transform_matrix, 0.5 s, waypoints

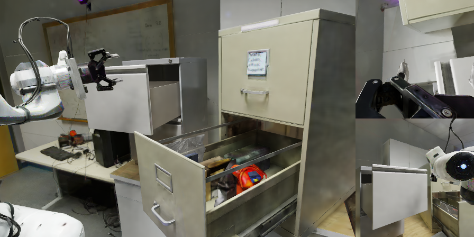R 422 86 646, 81 -57 12, 23 12 -97, 80. Camera -176 -545 642, 81 53 -24, 53 -84 -5
matrix: -0.536 0.225 0.813 0.422 -0.812 0.124 -0.570 0.086 -0.230 -0.966 0.116 0.646; gripper: 0.080

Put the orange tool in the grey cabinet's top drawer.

matrix: -0.761 0.376 0.529 0.467 -0.322 0.489 -0.811 -0.067 -0.563 -0.787 -0.251 0.561
